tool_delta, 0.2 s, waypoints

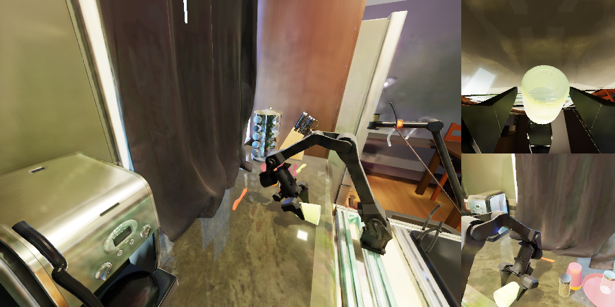R 304 488 558, 51 78 -35, 56 1 83, 84. Camera 523, 0 39 92, 100 0 0

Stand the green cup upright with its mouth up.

R500500501500500500497
